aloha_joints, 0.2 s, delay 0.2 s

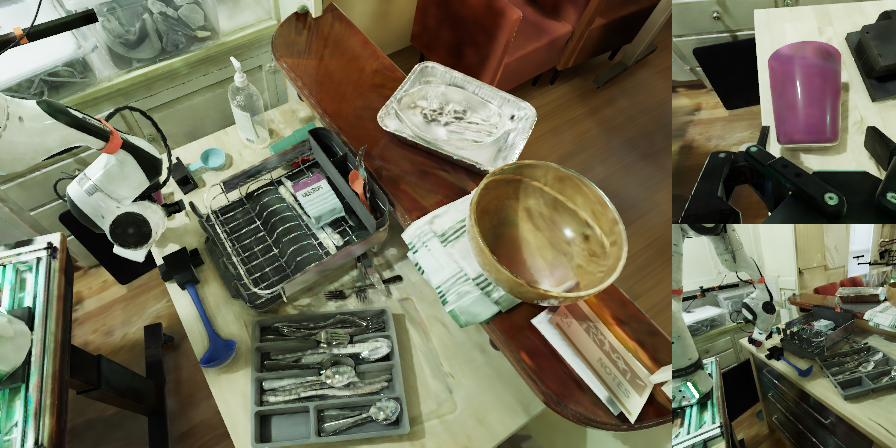R joints 8 19 16 -146 83 146 25, 345 266 34, -11 65 -76, 99 16 0, 85. Camera 636 -406 960, 13 49 -86, 97 -25 1
[0.138, 0.330, 0.283, -2.553, 1.448, 2.552, 0.429, 1.00]

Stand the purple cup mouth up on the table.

[0.155, 0.312, 0.276, -2.561, 1.438, 2.559, 0.449, 1.00]
